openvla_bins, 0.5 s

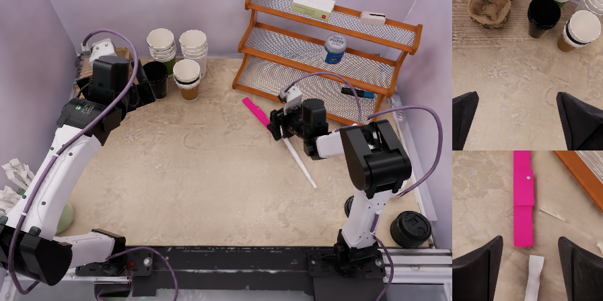R 164 -94 1107, -49 -43 76, 84 -47 28, 58. L -246 -134 847, -18 -45 87, 94 -33 2, 86. Camera 971, 0 -48 -88

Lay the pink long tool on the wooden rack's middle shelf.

128 129 129 127 128 128 173 128 128 128 128 128 128 255
